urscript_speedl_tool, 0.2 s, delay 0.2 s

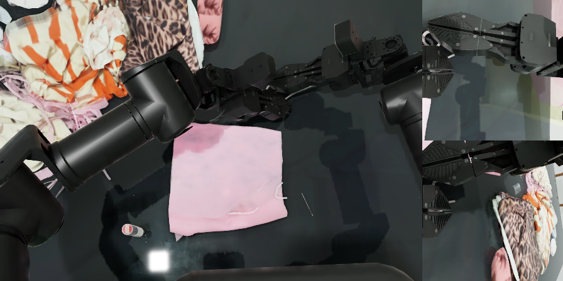R 147 779 370, -81 59 4, 12 10 99, 4. L 158 775 308, 70 70 14, 16 4 -99, 3. Camera 815, 0 96 28, 100 0 0

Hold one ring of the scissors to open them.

speedl(in_tool([-0.015, 0.041, 0.008, -0.48, 0.06, 0.34]), a=5) # right
rq_move(255) # right
speedl(in_tool([0.004, 0.037, 0.036, 0.41, -0.02, -0.39]), a=5) # left
rq_move(255) # left
